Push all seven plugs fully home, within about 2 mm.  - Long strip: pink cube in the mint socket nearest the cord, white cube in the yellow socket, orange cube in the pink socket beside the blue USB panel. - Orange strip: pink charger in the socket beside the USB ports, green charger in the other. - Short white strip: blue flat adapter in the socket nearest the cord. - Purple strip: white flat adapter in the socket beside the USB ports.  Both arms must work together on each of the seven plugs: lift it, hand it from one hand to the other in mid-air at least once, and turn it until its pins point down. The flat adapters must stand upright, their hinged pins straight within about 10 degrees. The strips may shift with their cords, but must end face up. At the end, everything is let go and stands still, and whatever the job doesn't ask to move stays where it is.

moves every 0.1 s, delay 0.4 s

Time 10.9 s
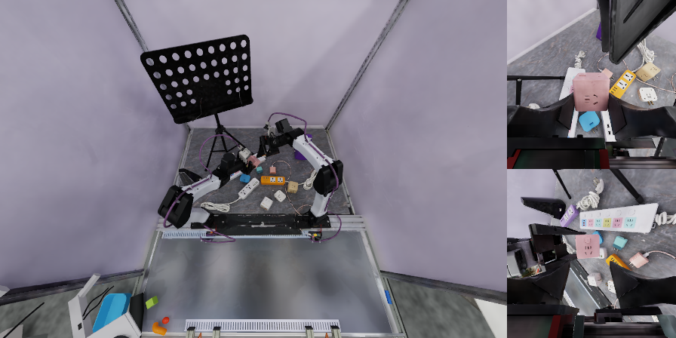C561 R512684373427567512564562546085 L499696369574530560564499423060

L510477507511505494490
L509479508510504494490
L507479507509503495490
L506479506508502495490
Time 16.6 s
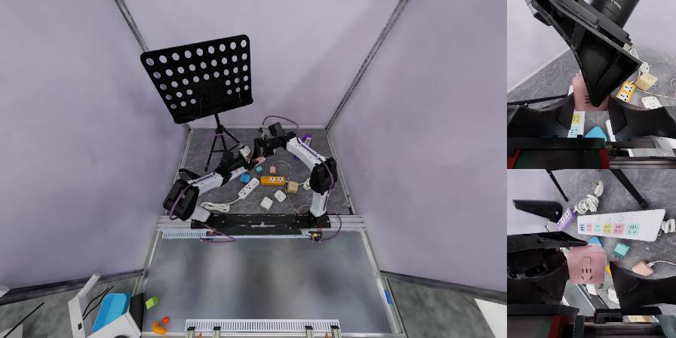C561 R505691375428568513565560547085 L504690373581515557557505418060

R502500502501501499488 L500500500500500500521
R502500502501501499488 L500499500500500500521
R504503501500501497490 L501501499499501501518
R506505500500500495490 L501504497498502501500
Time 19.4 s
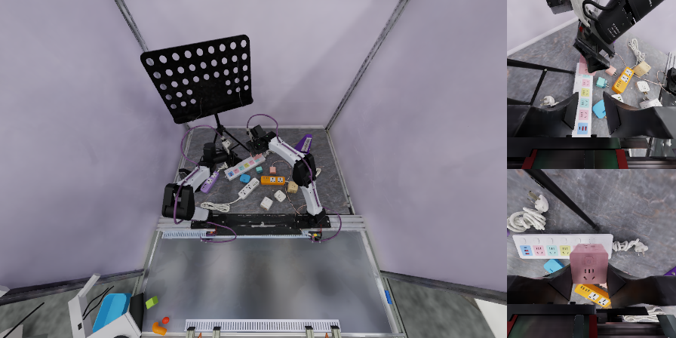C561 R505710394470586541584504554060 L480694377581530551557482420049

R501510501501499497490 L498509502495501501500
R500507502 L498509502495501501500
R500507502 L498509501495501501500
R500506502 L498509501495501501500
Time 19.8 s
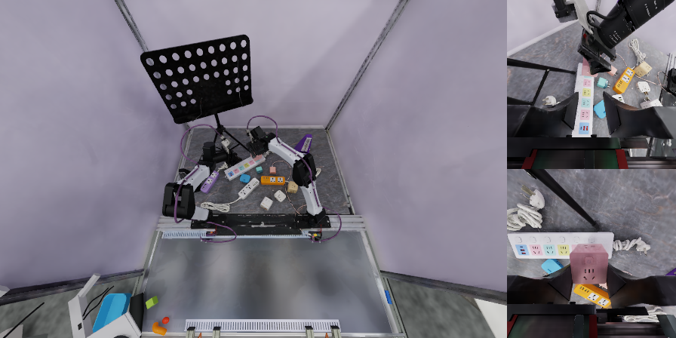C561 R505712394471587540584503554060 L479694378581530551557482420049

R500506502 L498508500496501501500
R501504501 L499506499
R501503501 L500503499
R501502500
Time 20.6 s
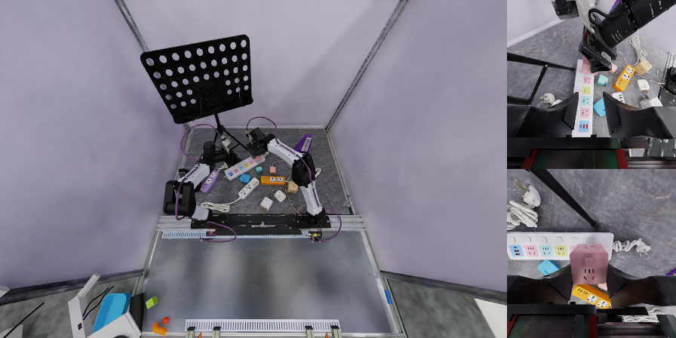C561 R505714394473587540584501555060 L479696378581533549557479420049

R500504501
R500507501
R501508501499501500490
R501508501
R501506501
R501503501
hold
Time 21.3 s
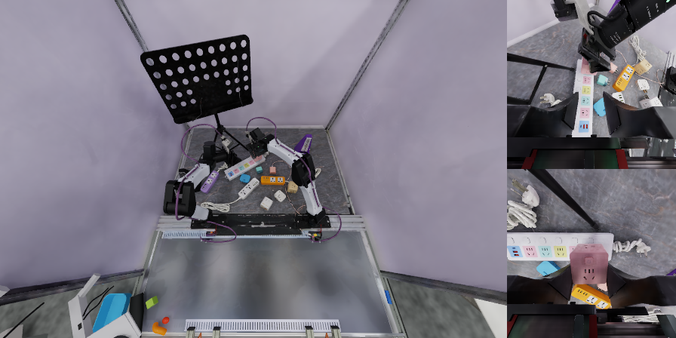C561 R505715394473587540584500555060 L479696378581533549557479420049

hold
hold
hold
R500501502
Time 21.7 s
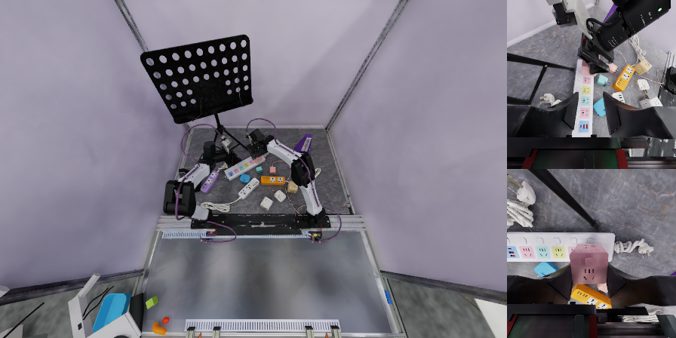C561 R505717394474588540584500555060 L479696378581533549557479420049

R498502502
R499504501
R500507500
R501507500
R501507499
R500500500500500500490
R500500500
hold
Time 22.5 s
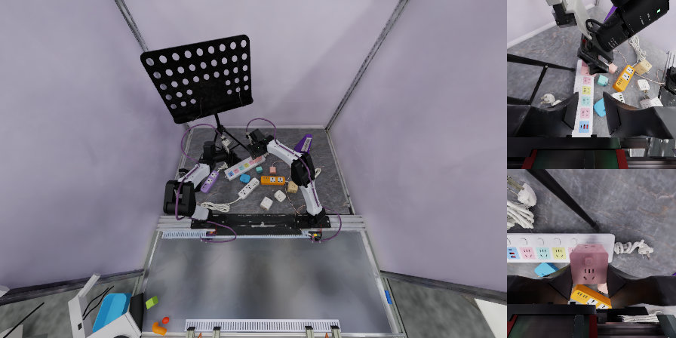C561 R505717395473587541584500554060 L479696378581533549557479420049

hold
R500496500
R500492499
R501493497
R503495495497501499490
R504494496497501499490
R506494497497501499490
R505493497497501499490
R504493498
R503493498
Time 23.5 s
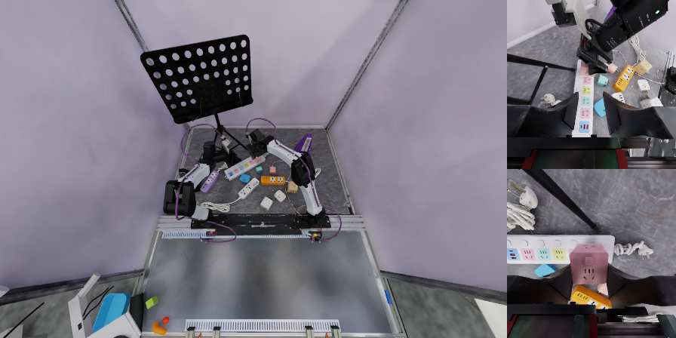C561 R505717395473587541584501554060 L479696379581533549557479420049

R502493500
R502493501
R501493501
R501493501
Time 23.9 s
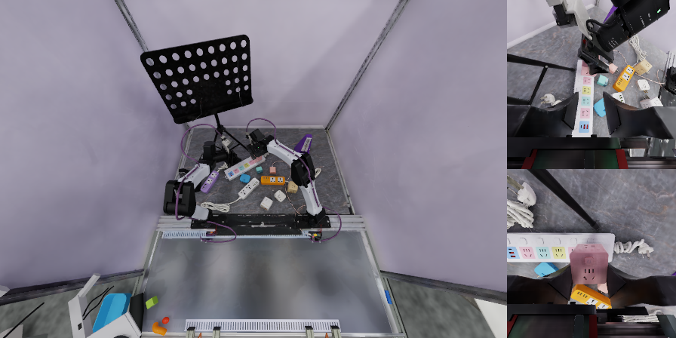C561 R505717394474588540584500554060 L479696379581533549557479420049

R500494501
R500495502
R499497502
R499498501
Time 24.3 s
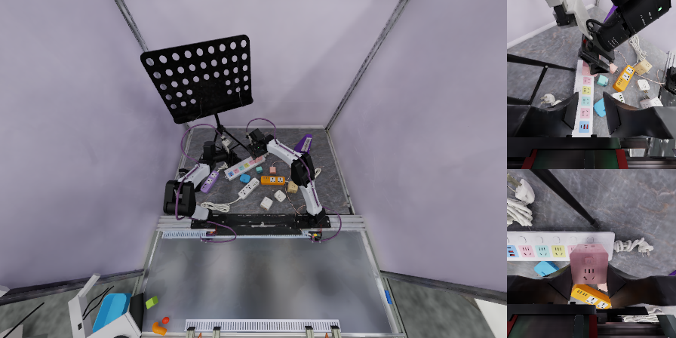C561 R506717394475588539584500554060 L479696379581533549557479420049

hold
hold
hold
R498502501501500501490
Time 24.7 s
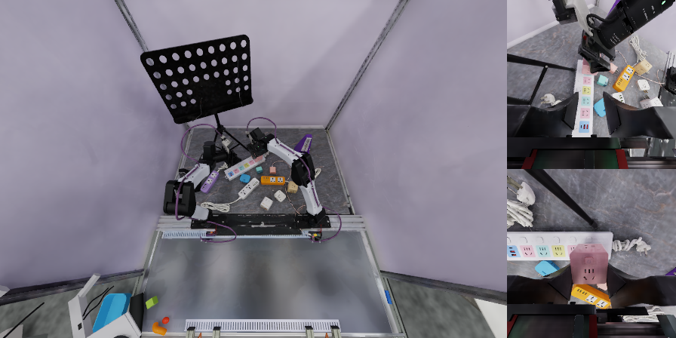C561 R506716394475588539584500554060 L479696379581533549557479420049

R496503502
R497505501
R498506499
R498507499
R499507498
R500506498
R499505498
R500506497
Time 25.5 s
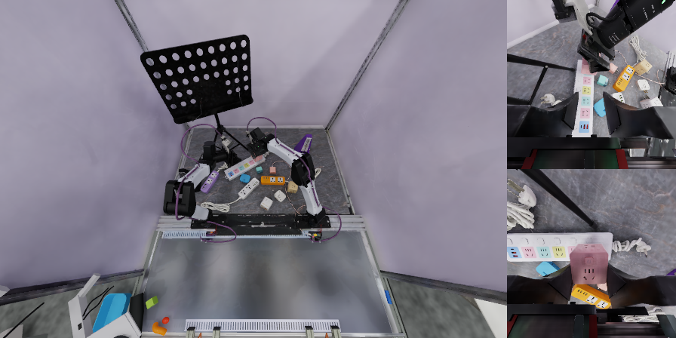C561 R506716395474588540585501553060 L479696379581533549557479420049

R500506497
R500505497
hold
R499497499
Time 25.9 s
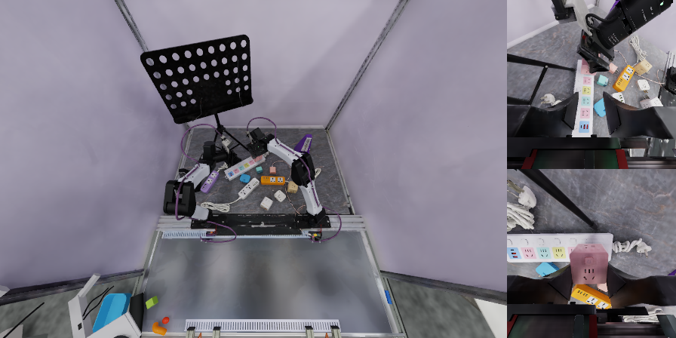C561 R506716395474588540585501553060 L479696379581533549557479420049

R499496499
R500496500
R500496500
R500496500
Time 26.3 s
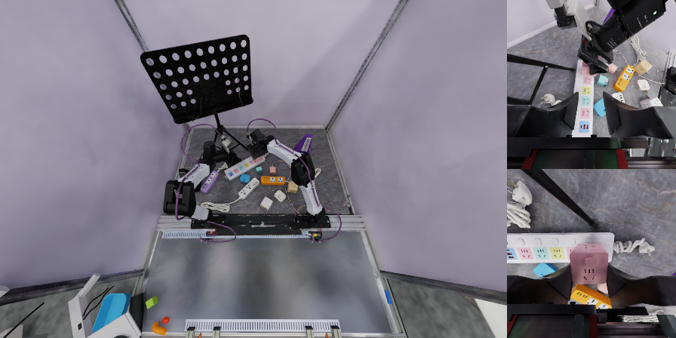C561 R506719394474588540585501553060 L479696379581533549557479420049

R500496500
R500496500
R500496500
R500496500
R500496500
R500496500
R500497500
R500497500
R500497500
R500498500
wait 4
R499501501
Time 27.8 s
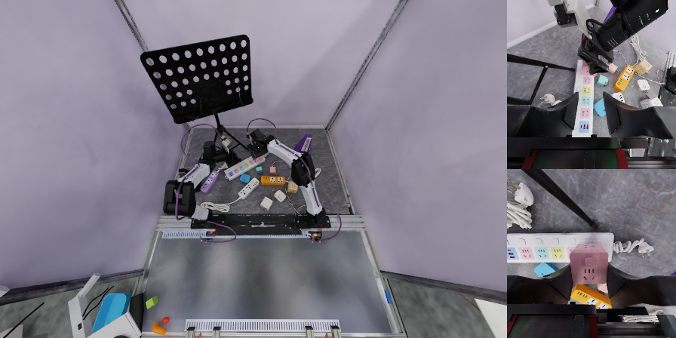C561 R506718395474588540585501553060 L479696379581533549557479420049

R498503502501500501490
R499505500500500500490
R500507499
R500506499
R499505500
R499503500
R499502500
R499502500
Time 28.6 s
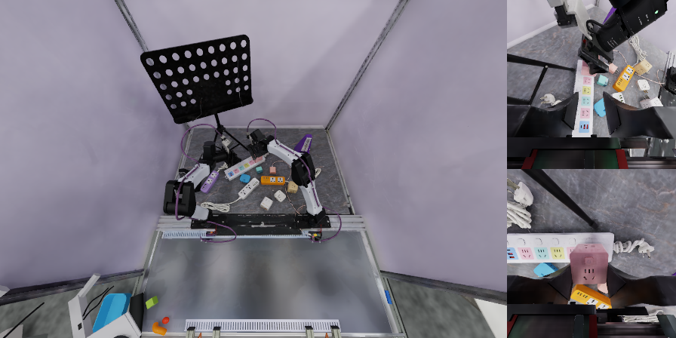C561 R506718394474588540585501553060 L479696379581533549557479420049

R499502500
R499502500
R499502500
hold
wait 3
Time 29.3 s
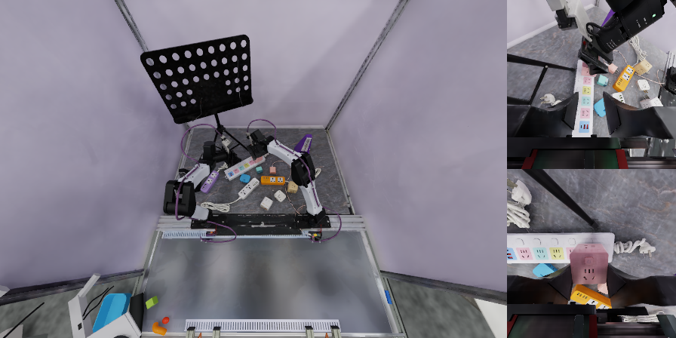C561 R506719394474588540585501553060 L479696379581533549557479420049

R499504500
R498508500
R498511499
R499513499
R499514498498500499490
R501516497497500498490
R501516497497500498490
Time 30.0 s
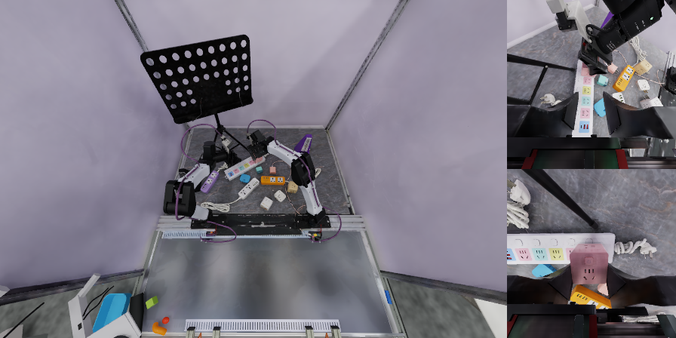C561 R506720394474588540585501553060 L479696379581533549557479420049

R502519496496500497490
R503523495495500496490
R503523495495500496490
R504527493494500496490
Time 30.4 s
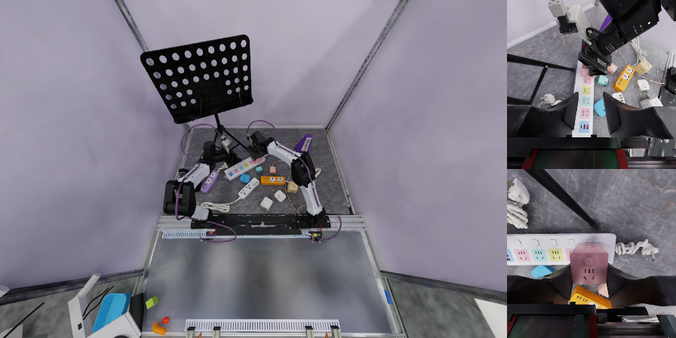C561 R506721394473587541585501553060 L479696379581533549557479420049

R504530492493500495490
R504530492493500495490
R505534491493500494490
R506538490492500494490
R506538489491500494490
R507541488491500493490
R508545487490500492490
R508545487490500492490
R509548486489499492490
R510552485488499491490
R510552485488500491490
R511556484487500490490
R512559483486500490490
R512559482486499490490
R512562481486499489490
R513564481485500489490
R514566480485500488490
R514569479484500488490
R514568479484500488490
R514568479484499488490
R514567479484499489490
R500500500500500500490
R500500500
hold
R500503499
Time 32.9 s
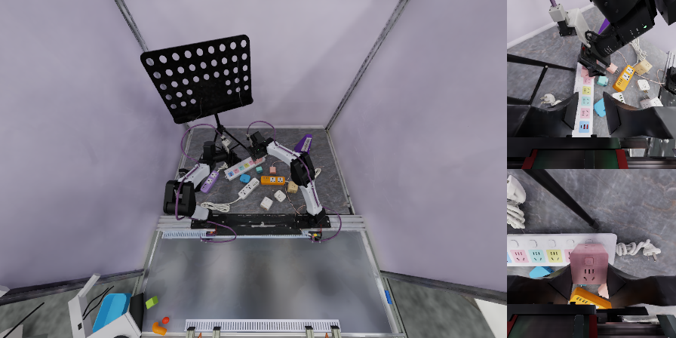C561 R506723394474588540585501553060 L479696379581533549557479420049

R500503499
R500503499
R501503500
R501503500
R501503500499500499531
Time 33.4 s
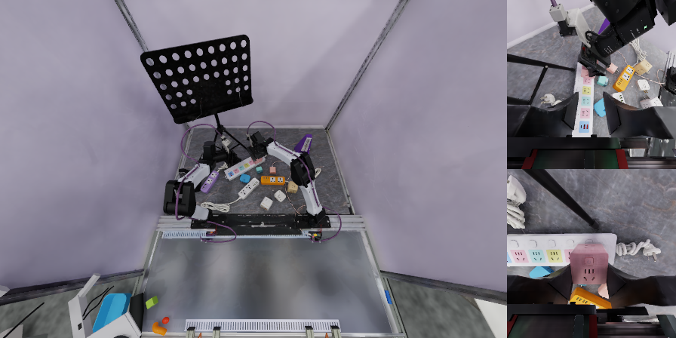C561 R506723394474588540585501553060 L479696379581533549557479420049

R501503500499500499531
R503505497498500498526
R506507493496500497500
R506498492496500497500
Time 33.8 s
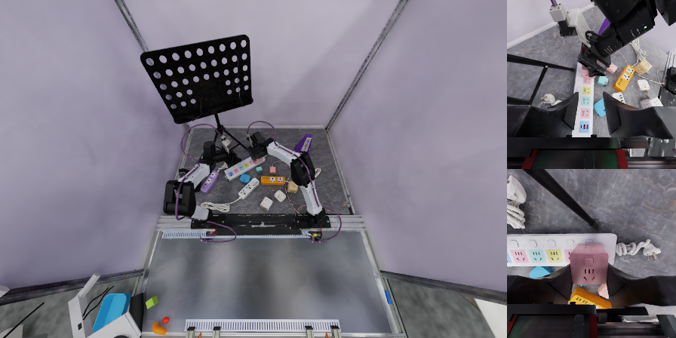C561 R506723394474588541585501553061 L479696379581533549557479420049

R507489491495500496500
R506476494496501497500
R503462499499502499500
R500458503502504501500
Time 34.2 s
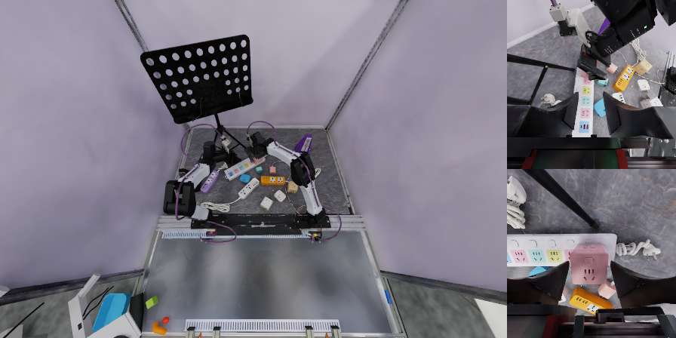C561 R506723394474588540585501553089 L479696379581533549557479420049

R501462502503507502500
R505465486502511502492
R508462473504515502492
R511471461504516502485
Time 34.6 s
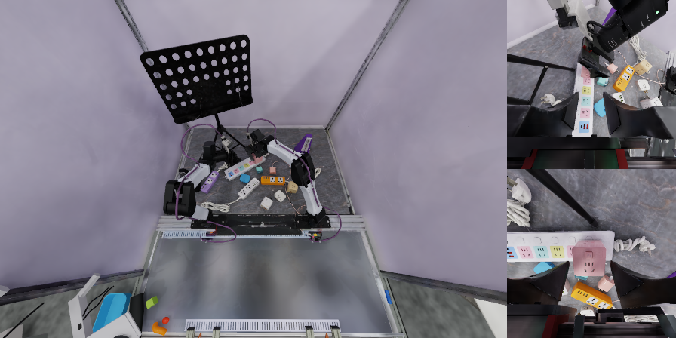C561 R506717394474588540585501552089 L479696379581533549557479420049

R513485455503517502491
R511498467503515502493
R510515474502514500500
R509524478501512499500
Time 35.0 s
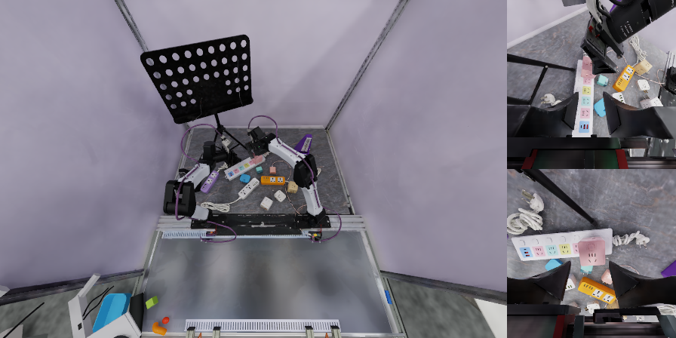C561 R506708390475587544589503545081 L479696379581533549557479420049

R509527478501510499500
R506516486502507500500
R503511495503506500500
R502509501503505500500
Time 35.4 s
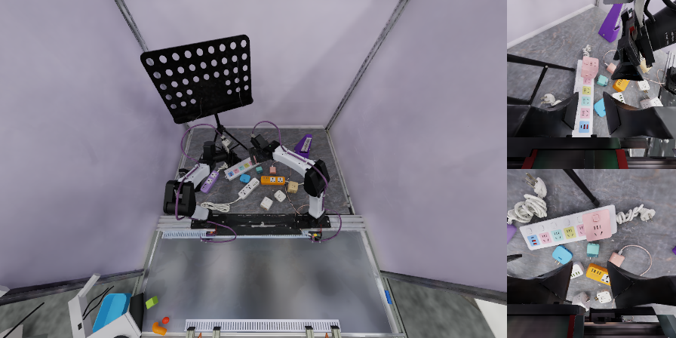C561 R509707376479586547594504535073 L479696379581533549557479420049

R505514500501504498500
R506518497500502497500
R506515498500502497500
R505513499500502497500
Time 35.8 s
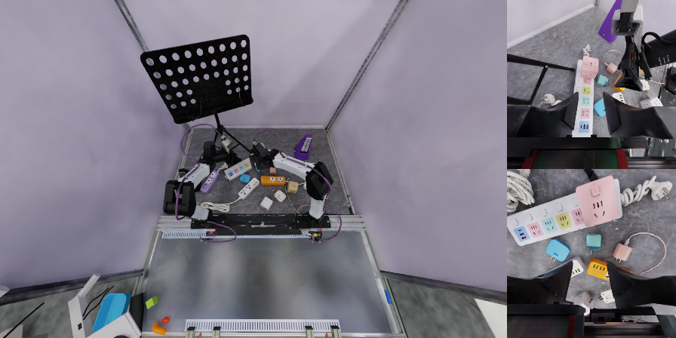C561 R510713370481586547595504530073 L479696379581533549557479420049

R505509500501502497500
R505510501501502497500
R506512501500502496500
R507513502499502495500
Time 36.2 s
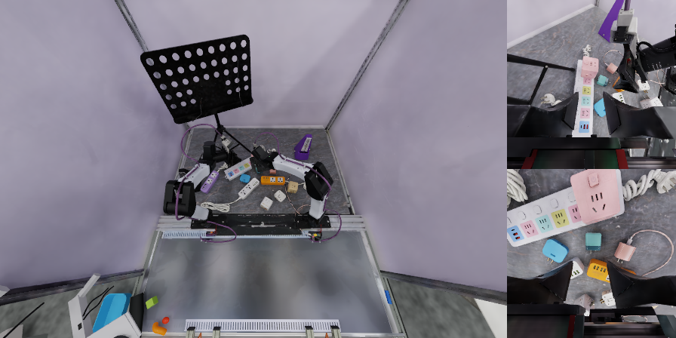C561 R511718368482587547596504529073 L479696379581533549557479420049

R507512503499502495500
R507512502499502495500
R507512502499502495500
R507512502499502495500
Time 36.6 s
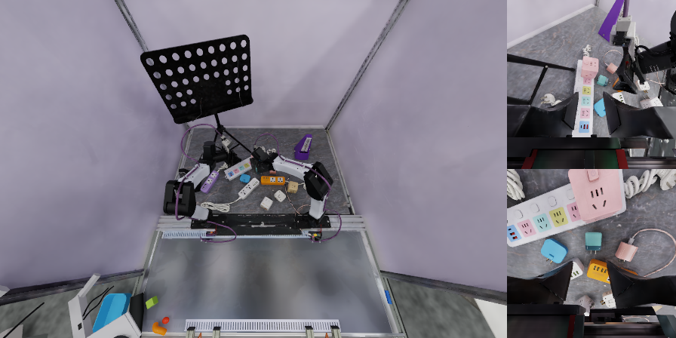C561 R511719368482586547596505528073 L479696379581533549557479420049

R507512502499501495500
R507512502499501495500
R506512502499501495500
R505511501499501496500
R503508500499500497500
R502502500
hold
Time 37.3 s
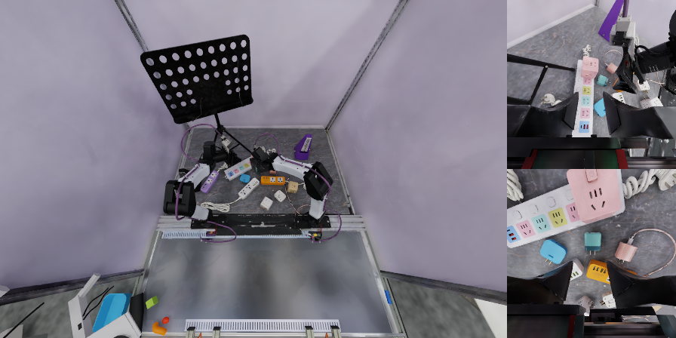C561 R511720368483587547596503528073 L479696379581533549557479420049

hold
hold
R498500502501499501500
R496502505
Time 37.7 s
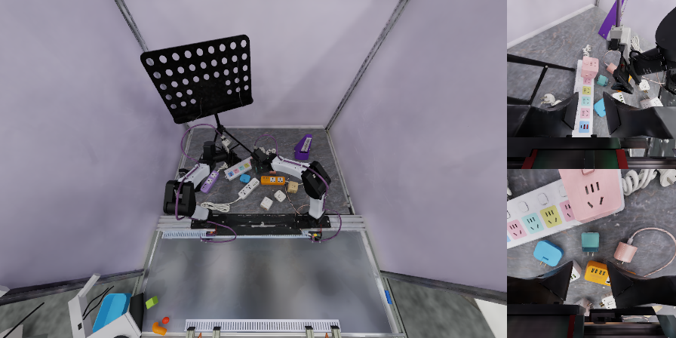C561 R512722368486587547596501527073 L479696379581533549557479420049

R495506508
R495511510
R494513512
R494512514502499502500
R495511515502499503500
R495510516503499503500
R495511515502499503500
R495511512
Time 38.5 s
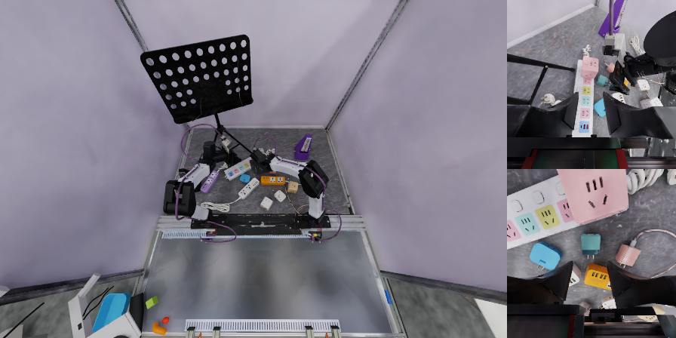C561 R511726369487588546596500527073 L479696379581533549557479420049

R496511510
R496509509
R497508508500499502500
R497507507
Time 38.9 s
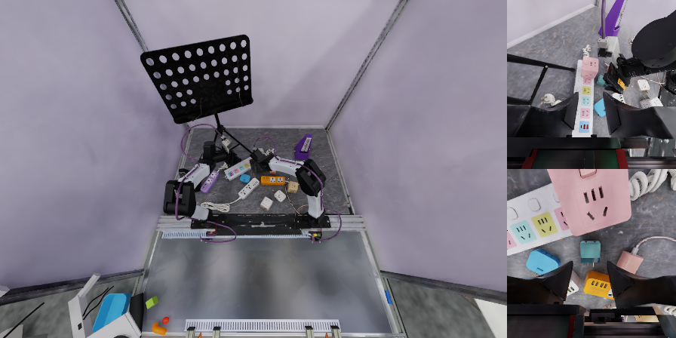C561 R511730372487587547596500527073 L479696379581533549557479420049

R497507506
R497505505500499501500
R497502505
R497500505
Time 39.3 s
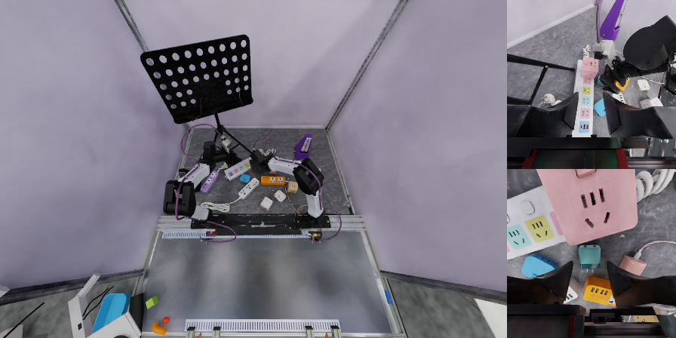C561 R511733374487587547596500527073 L479696379581533549557479420049

R497499505
R497498505
R497498505
R497499504
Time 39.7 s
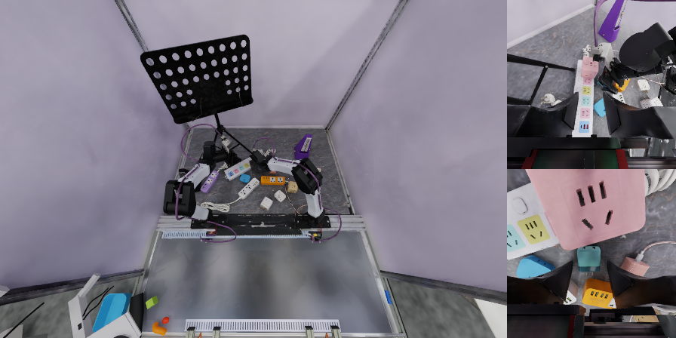C561 R511735374488588547596499527073 L479696379581533549557479420049

R496498503
R496498502
R496497501
R497497501
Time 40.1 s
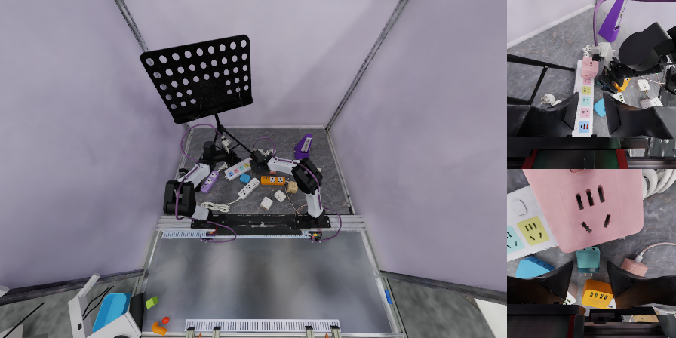C561 R511735375487587547596499527073 L479696379581533549557479420049

R498497501
R499498501
hold
hold
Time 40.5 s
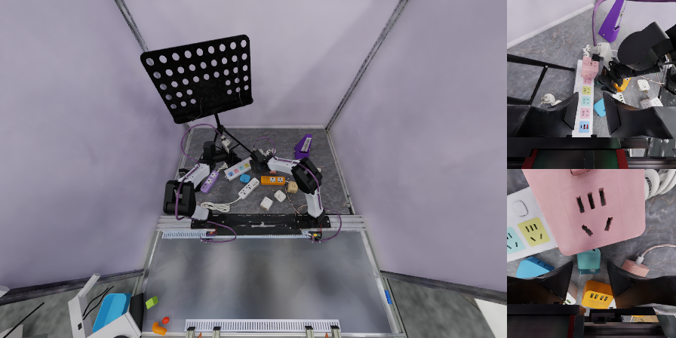C561 R511735375486587547596500528073 L479696379581533549557479420049

hold
R500500500500500500460
R500500500500500500460
R500500500500500500466
R500500500500500500488
